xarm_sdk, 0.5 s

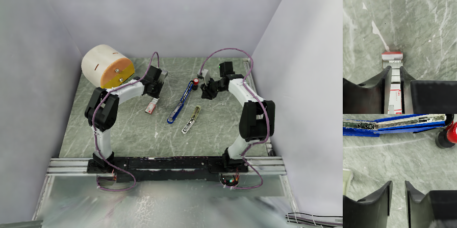R 365 -196 109, 30 62 -72, 90 -44 0, 19. L 404 65 52, 51 -25 -83, -44 -90 0, 11. Camera -185 -7 936, 46 -1 -89, -1 -100 1
right.set_servo_cartesian([365.4, -196.3, 109.1, -180.0, -43.8, 63.9])
right.set_gripper_position(191)
left.set_servo_cartesian([404.5, 65.2, 51.9, -179.8, -34.3, -26.4])
left.set_gripper_position(113)

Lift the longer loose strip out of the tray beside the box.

right.set_gripper_position(184)
left.set_servo_cartesian([412.2, 54.3, 47.6, -179.8, -35.4, -26.3])
left.set_gripper_position(109)
